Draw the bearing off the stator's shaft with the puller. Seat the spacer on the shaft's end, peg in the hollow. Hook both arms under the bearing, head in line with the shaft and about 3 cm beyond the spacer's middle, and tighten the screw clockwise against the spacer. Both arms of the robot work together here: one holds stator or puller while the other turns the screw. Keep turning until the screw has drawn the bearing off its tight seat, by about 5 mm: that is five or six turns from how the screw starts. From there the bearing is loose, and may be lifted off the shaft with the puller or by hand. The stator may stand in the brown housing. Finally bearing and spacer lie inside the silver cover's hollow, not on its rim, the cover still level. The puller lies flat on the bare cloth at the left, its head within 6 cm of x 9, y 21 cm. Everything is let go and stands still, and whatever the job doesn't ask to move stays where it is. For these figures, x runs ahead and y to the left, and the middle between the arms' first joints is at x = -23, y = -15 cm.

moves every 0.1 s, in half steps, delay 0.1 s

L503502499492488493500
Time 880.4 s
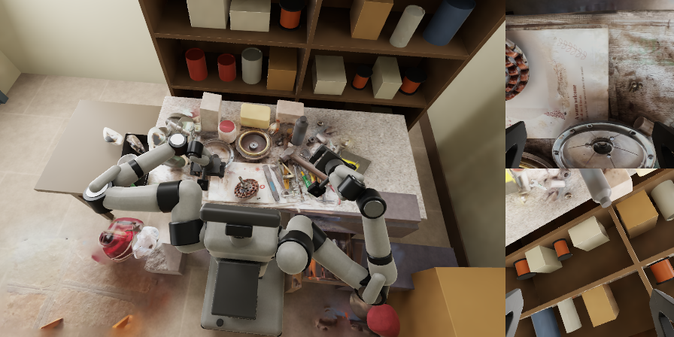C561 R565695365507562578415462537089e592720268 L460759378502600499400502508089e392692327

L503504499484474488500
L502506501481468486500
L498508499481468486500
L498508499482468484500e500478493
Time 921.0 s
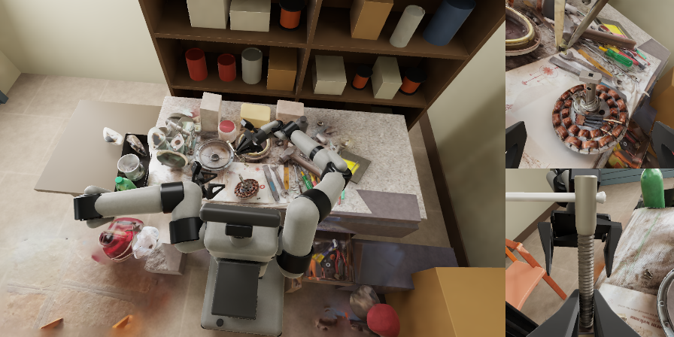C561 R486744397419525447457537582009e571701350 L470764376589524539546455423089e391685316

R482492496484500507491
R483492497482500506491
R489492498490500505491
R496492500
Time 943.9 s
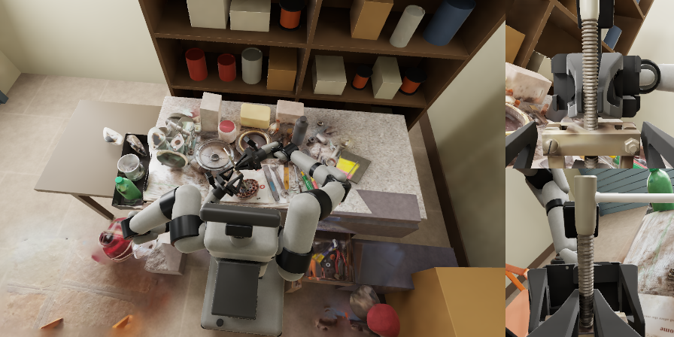C561 R484758387414508450458544579009e574713345 L489763388568465565549456425069e404734316

L497500501500500500460
L497500501500500500460
L497500501500500500460
hold
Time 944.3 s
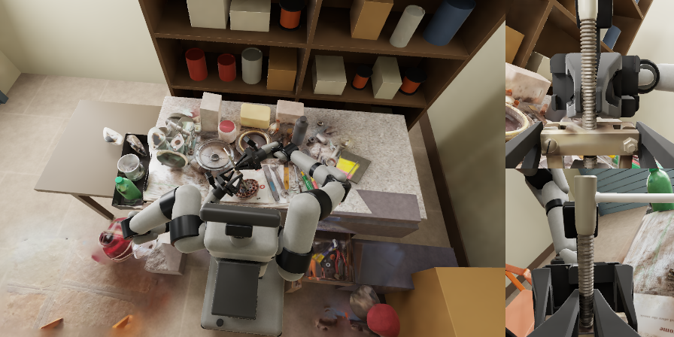C561 R484758387414508450458544579009e574713345 L489763387568464564549456424064e404734316

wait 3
R500500500499500502517
R500500500499500502517
R501502498498500499514
hold
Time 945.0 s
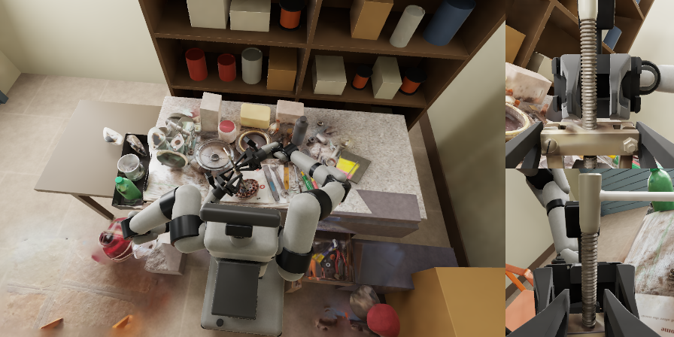C561 R484758387414508450458544579024e574713345 L489763388568464565549456425064e404734316

hold
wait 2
R518496513505498496500
R537492525508496491500
R542486535513494487500
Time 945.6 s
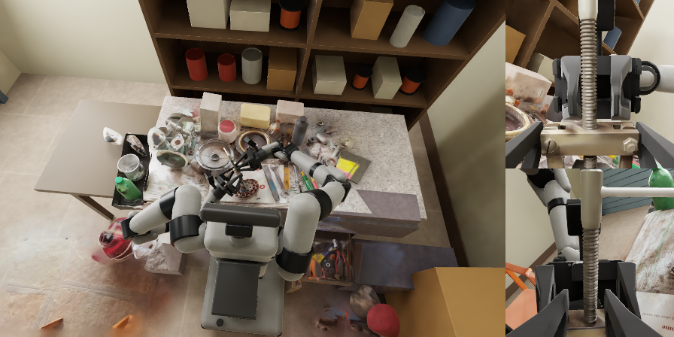C561 R486758387414509449458545579025e574712345 L489763388568464565549456425064e404734316

R537478539516494486500
R519478530520490479500
R506482525524488472500
R491474523527486472475
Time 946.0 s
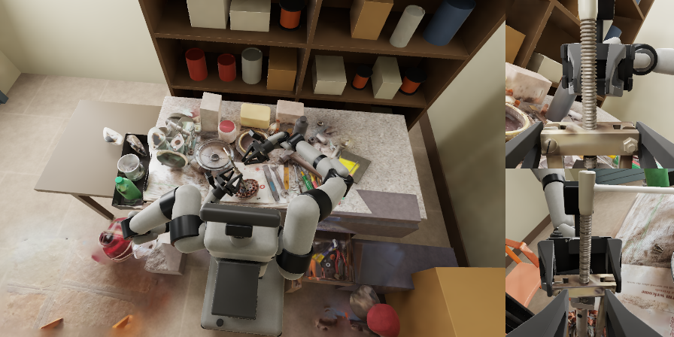C561 R493756394419526447459540582025e573705347 L489763388568464565549456425064e404734316

R484476518526486473475
R484478518526486473490
R481478519527486472500
R480476521527486472500
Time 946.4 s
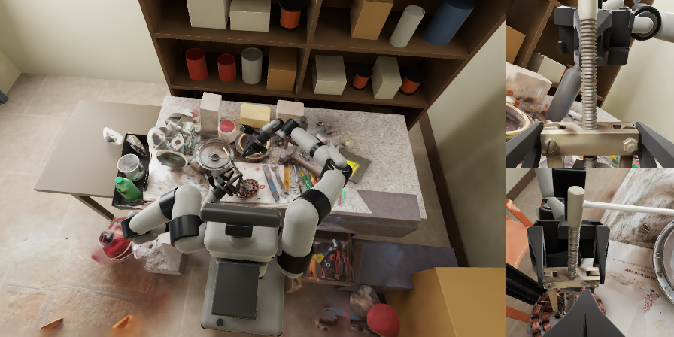C561 R492752399432550447459533585000e569695351 L489763388568464565549456425064e404734316

R481474519527486472500
R481476519527486472500e462440512
R481476519527486472500e459440510
R483472525527486472500
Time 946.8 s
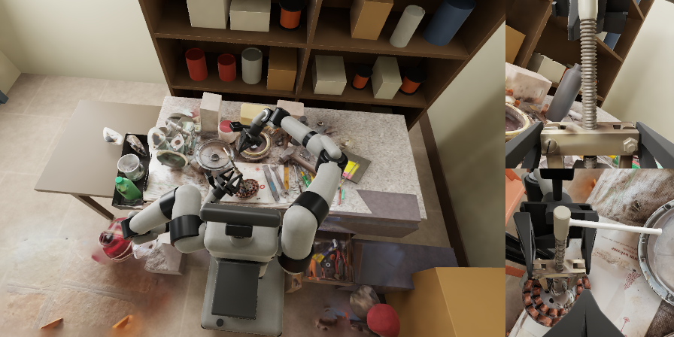C561 R489748402449571452456526586000e563685353 L489763388568464565549456425064e404734316

R487474525527488472500
R486480519526488473500
R483484516526488473500
R481486512527488472500
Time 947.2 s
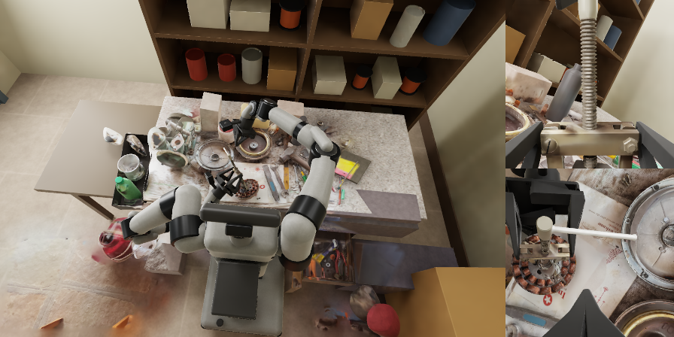C561 R486743407468587462452520586000e555676354 L489763388568464565549456425064e404734316

R479486508527486472500e451454496
R463492496525486475500e447458496
R448496489523488477500
R442506479522488476500
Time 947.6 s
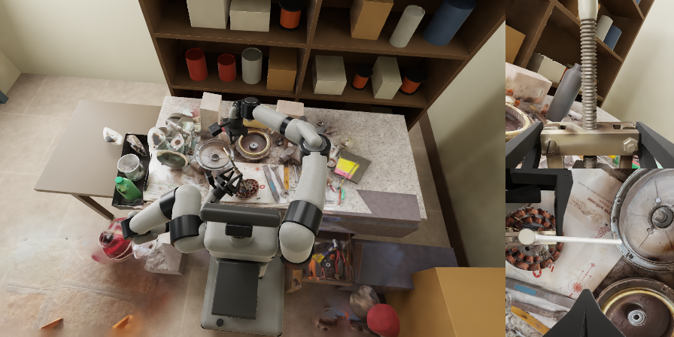C561 R481742408488596476449514585000e546669354 L489763388568464565549456425064e404734316

R438514467521488477500
R447514468518488483500
R469520474512492488500
R484528481508496491500
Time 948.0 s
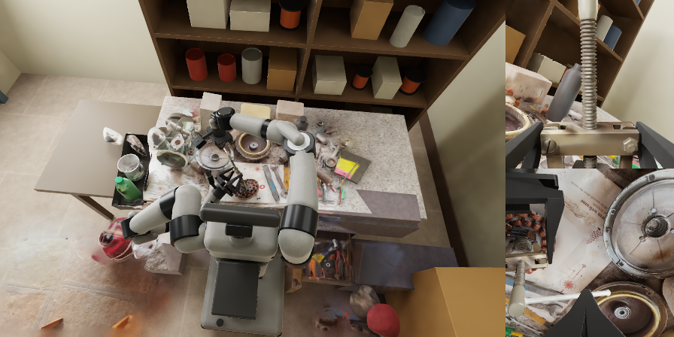C561 R470745402502599488444511582000e536666354 L489763388568464565549456425064e404734316

R495530485508498491500
R495516490505498496500
R496512488
R504514493
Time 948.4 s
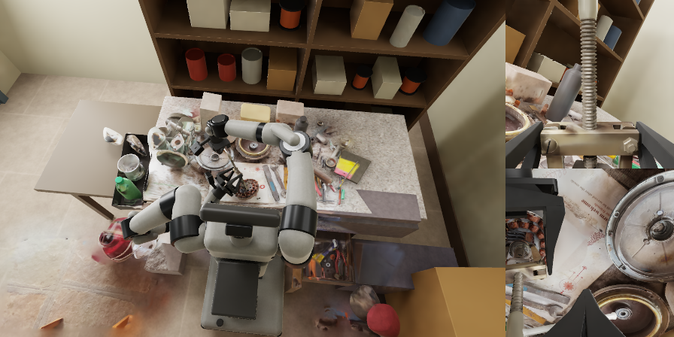C561 R469749400507599492444511582000e534666354 L489763388567464565549456425064e404734316

R507518492
R509518494
R509518494
R507518492
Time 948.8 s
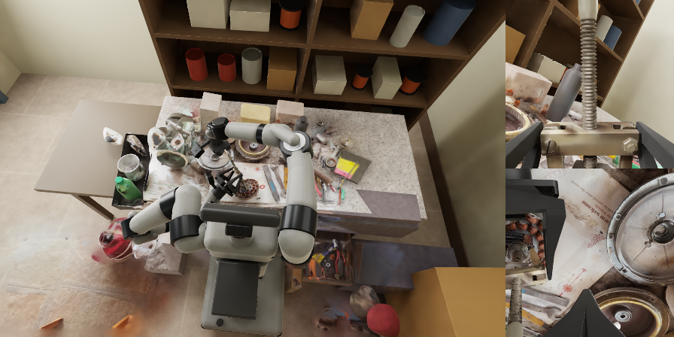C561 R470751399507599493443510582000e534667354 L489763388567464565549456425064e404734316

R505516491
R504512493
R502506497
R503504499
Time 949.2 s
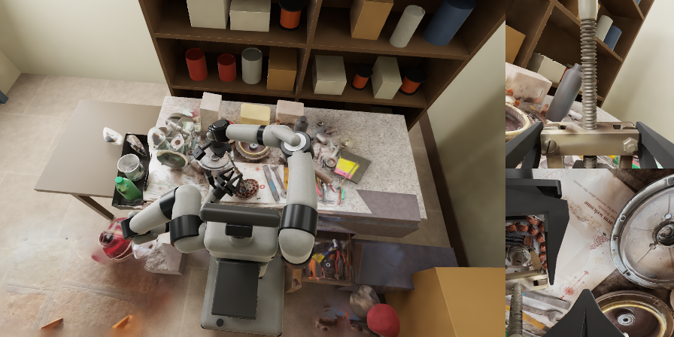C561 R471753398507599493443510581000e535667354 L489763388568464565549456425064e404734316

R503504499
R501504498
R501504498
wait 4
R512500514
R523500528501498498500
R545492537
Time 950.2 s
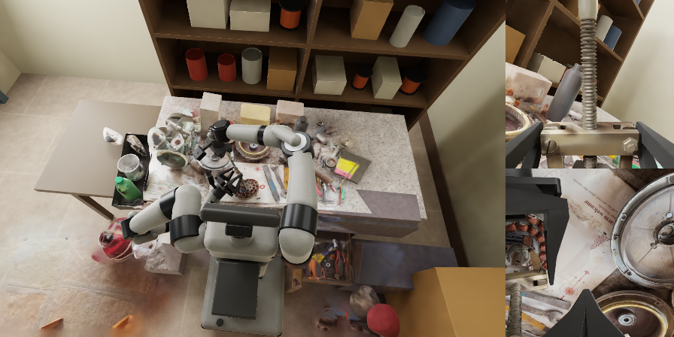C561 R472754399507599493443510581000e536668354 L489763388568464565549456425064e404734316

R564486534
R565484532
R562478510
R561468488
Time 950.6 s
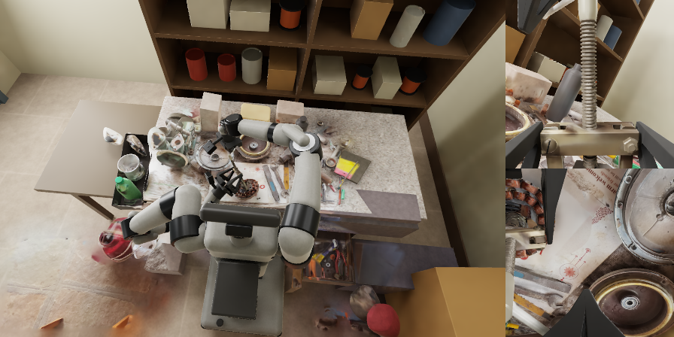C561 R482752404507599493443510582000e542666353 L489763388568464565549456425064e404734316

R554466484
R543468472
R529466452
R521470450
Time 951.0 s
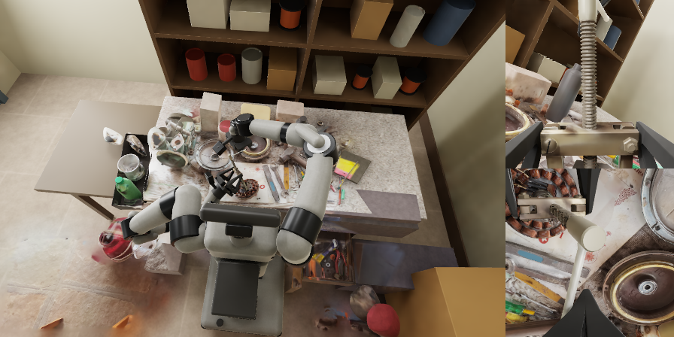C561 R492747399508599493443510581000e550660348 L489763388568464565549456425064e404734316

R504476451
R488482443
R479486445
R462496456
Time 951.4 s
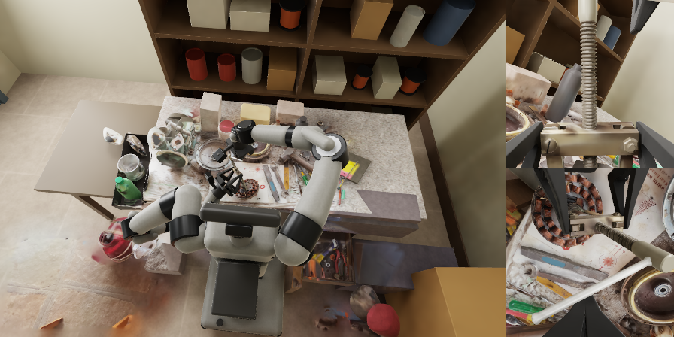C561 R492743388507599493443510582000e553654343 L489763388568464564549456425064e404734316

R448506466
R441506466
R435514484
R433520506
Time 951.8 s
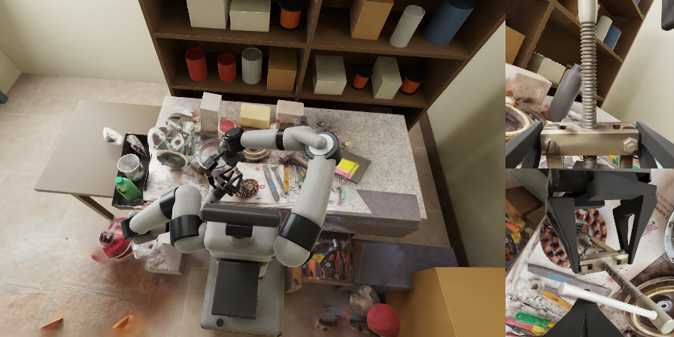C561 R484744381509599493443511582000e548655345 L489763388568464564549456425064e404734316

R439522512
R450524528
R457526551
R465522549
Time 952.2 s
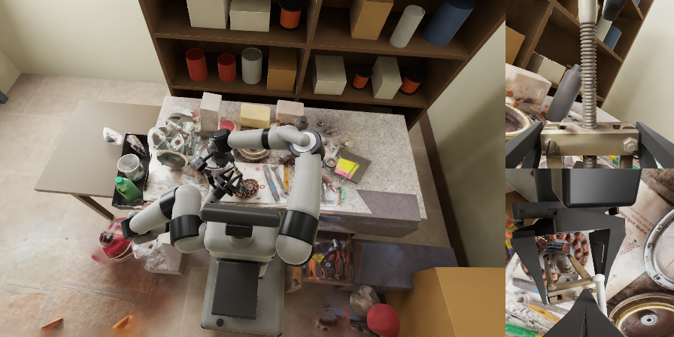C561 R474750385509599493444511582000e539660350 L489763388567464565549456425064e404734316

R483516551
R501512559
R509508559
R528498550
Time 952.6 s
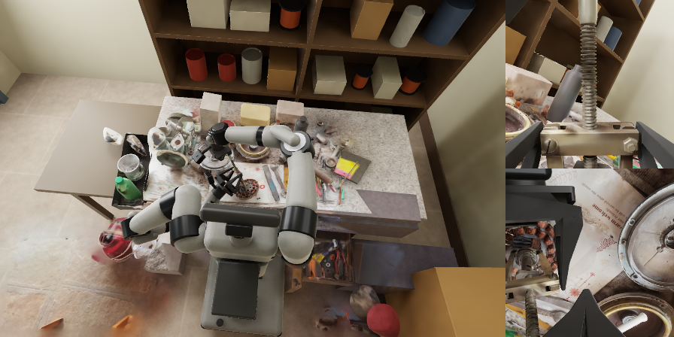C561 R472754396508599493443510582000e535665353 L488763388567464565549456425064e404734316

R544492543
R548490541e532504501
R562480528
R565472505
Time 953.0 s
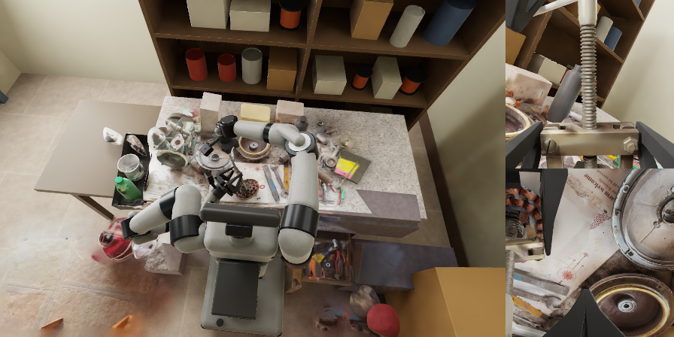C561 R479753404508599493443510581000e539666353 L489763388567464565549456425064e404734316

R558472498
R549470481
R544466459
R535468458
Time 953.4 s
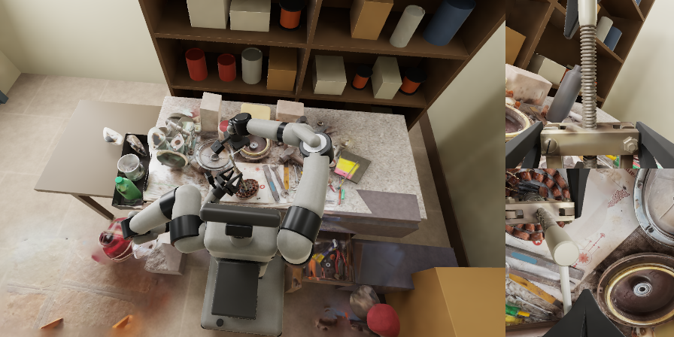C561 R490748401507599493443510581000e548662349 L489763388567464565549456425064e404734316

R518472455
R502476443
R493480442
R475490452
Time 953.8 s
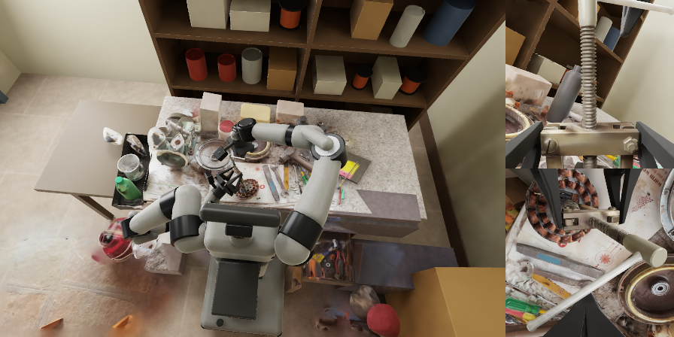C561 R493743390507599493443510582000e553655344 L489762388567464565549456425064e404734316

R458498453
R455500459
R440510471
R430516492
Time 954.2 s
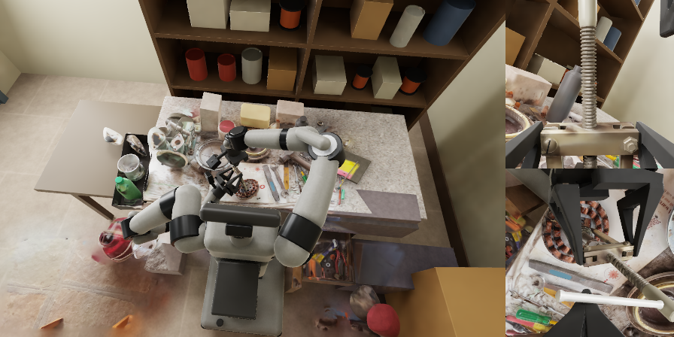C561 R486744382508599493444511582000e550654344 L489762388567464565549456424064e404734316

R434516497
R443522517
R447526538
R456524538
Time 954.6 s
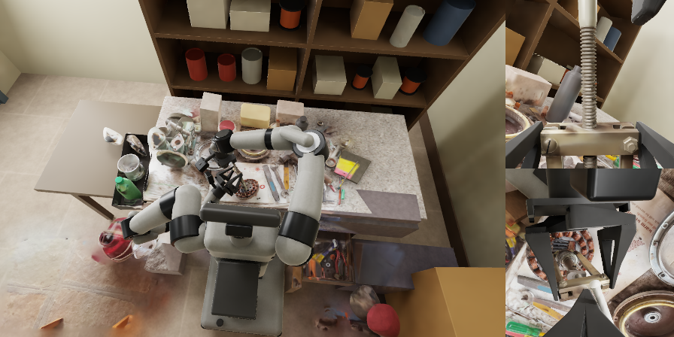C561 R475748384509599493444511582000e541658349 L489762388567464565549456424064e404734316

R471520543
R485518559
R494514560
R514506553
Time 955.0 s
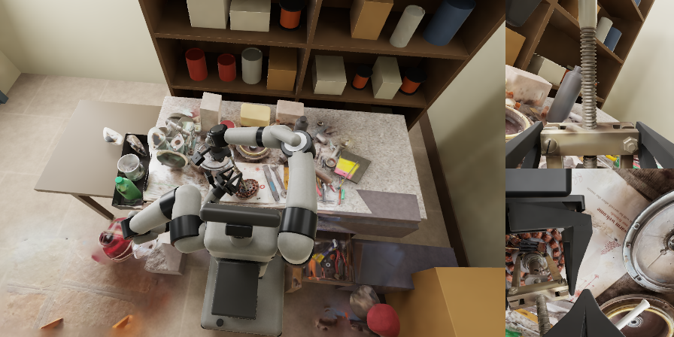C561 R471753394509599493443510582000e535664353 L488762388567464565549456425064e404734316

R533498553
R535496547
R551486536
R564476522
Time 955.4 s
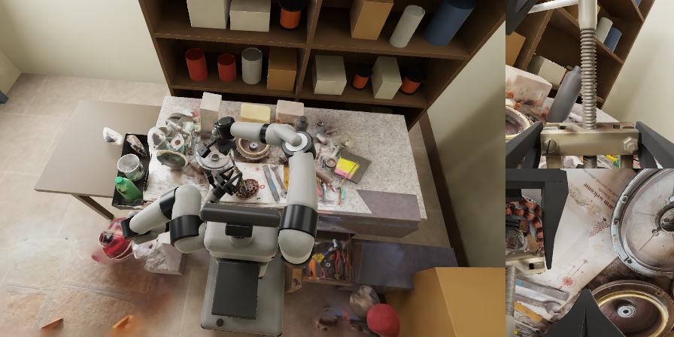C561 R476754402508599493443510581000e537666353 L488762388567464565549456425064e404734316

R562474517e549486488
R557470495e552476480 L501504498
R550464472
R542466469 L501504498
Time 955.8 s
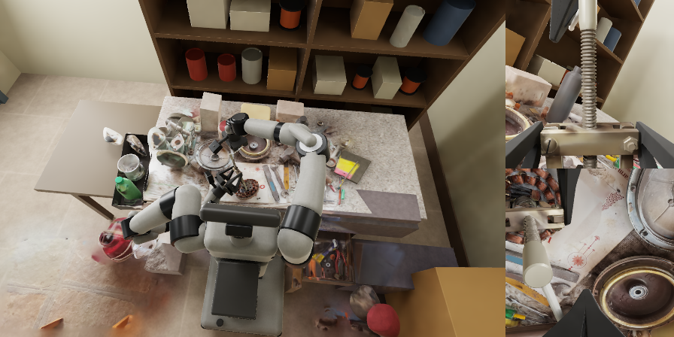C561 R488750403508599493443510582000e546663351 L489762388567464564549456424064e404734316

R528470461 L501504498
R515470444 L501504498
R508474444 L499504497
R492484448 L499504497
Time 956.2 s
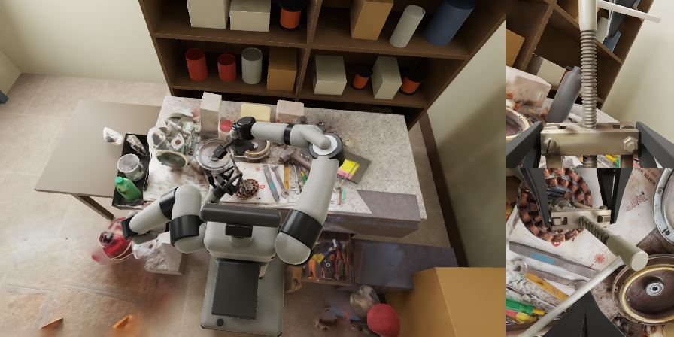C561 R492744393507599493442510581000e552656345 L489762388567463564549457424064e404734316

R472492446 L501504498
R466494449 L501504498
R448504462 L501504498
R436512478 L501504498
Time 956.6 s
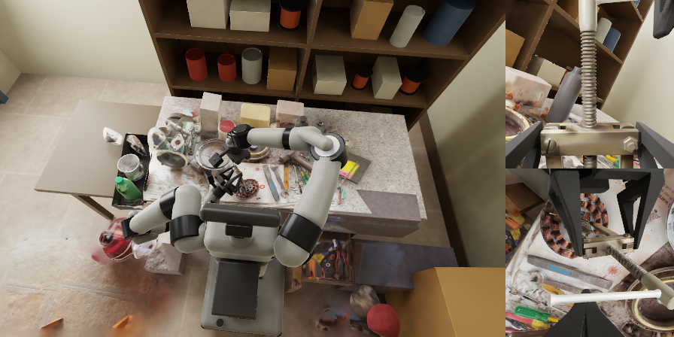C561 R489743384508599493444510582000e551653343 L489762388567463564549457424064e404734316

R434512481 L501504498
R437518504 L501504498
R439526526 L501504498
R447524526 L501504498
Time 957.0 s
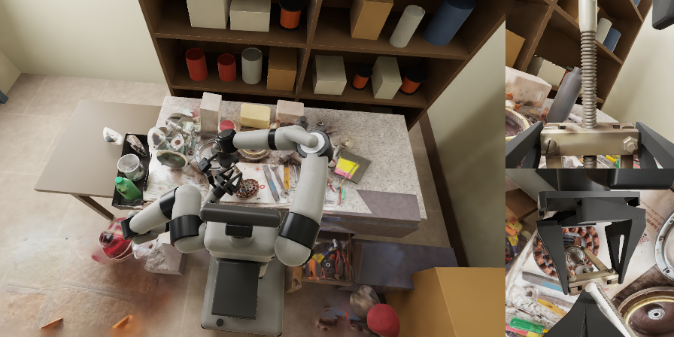C561 R478747382508599493443511582000e543656347 L489762388567463564549457424064e404734316

R461522537 L501504498
R475522557 L501504498
R480520556 L502504497
R501512552 L502506497
